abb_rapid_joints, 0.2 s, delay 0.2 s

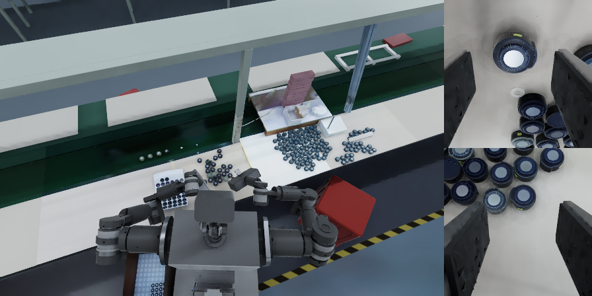R joints 148 -80 12 113 32 -88 -123, 393 -96 97, 48 32 -82, 57 -82 1, 37. L joints -115 -102 160 -106 -17 111 155, 329 66 46, 14 -20 -97, 82 57 0, 42. Camera -134 -15 1278, 52 0 -86, 2 -100 1
T_ROB_R: MoveAbsJ [148.4,-80.1,11.9,113.0,32.4,-88.0,-123.1], vmax, fine, tool0;
T_ROB_R: g_MoveTo 37.1;
T_ROB_L: MoveAbsJ [-115.3,-102.4,159.9,-105.5,-16.8,111.0,155.4], vmax, fine, tool0;
T_ROB_L: g_MoveTo 42.0;

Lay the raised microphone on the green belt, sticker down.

T_ROB_R: g_MoveTo 36.4;
T_ROB_L: MoveAbsJ [-115.5,-101.5,161.7,-102.0,-17.1,106.5,154.7], vmax, fine, tool0;
T_ROB_L: g_MoveTo 41.9;
